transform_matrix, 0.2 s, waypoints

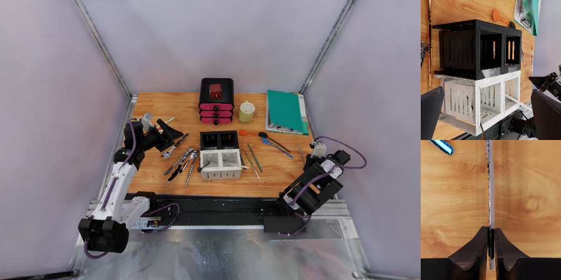R 190 -461 37, 60 1 -80, -2 -100 -2, 5. L 259 175 235, 69 -59 -42, 0 -58 81, 84. Camera -183 6 943, 52 2 -86, 0 -100 -2
right matrix: 0.802 -0.017 0.597 0.190 -0.028 -1.000 0.009 -0.461 0.596 -0.024 -0.802 0.037; gripper: 0.005
left matrix: 0.724 0.004 0.689 0.259 0.562 -0.583 -0.587 0.175 0.400 0.812 -0.425 0.235; gripper: 0.084

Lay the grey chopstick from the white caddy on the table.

right matrix: 0.786 -0.008 0.618 0.198 -0.009 -1.000 -0.001 -0.461 0.618 -0.005 -0.786 0.023; gripper: 0.000
left matrix: 0.724 0.004 0.689 0.259 0.561 -0.583 -0.587 0.175 0.400 0.812 -0.424 0.235
